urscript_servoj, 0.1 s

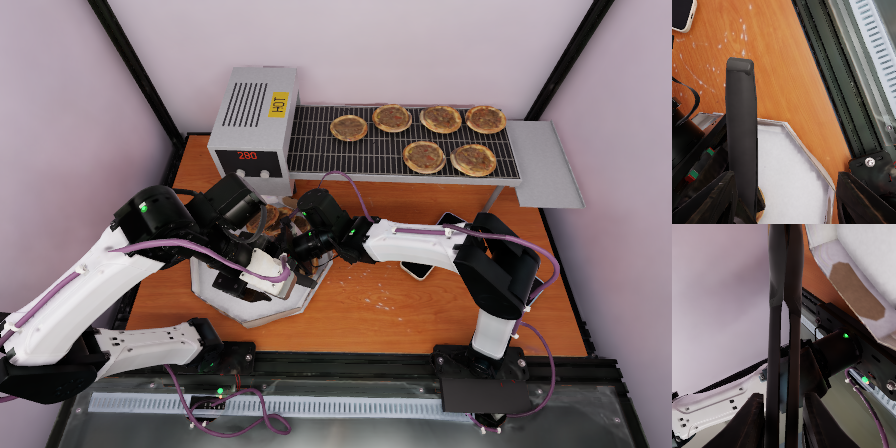R joints 60 105 68 6 -44 84, 152 171 185, -27 88 -38, -18 -43 -88, 18. L joints -50 62 80 -89 17 60, 82 129 276, -2 -43 -90, -92 36 -14, 50. Camera -147 1 851, 52 2 -85, 2 -100 -2
servoj([1.0395, 1.8301, 1.1816, 0.1000, -0.7632, 1.4694]) # right
rq_move(205) # right
servoj([-0.8648, 1.0899, 1.4026, -1.5576, 0.2986, 1.0520]) # left
rq_move(112) # left

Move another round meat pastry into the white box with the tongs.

servoj([1.0613, 1.9210, 1.1129, 0.2962, -0.8074, 1.5397]) # right
rq_move(220) # right
servoj([-0.7866, 1.1702, 1.3619, -1.5105, 0.4221, 1.1957]) # left
rq_move(111) # left
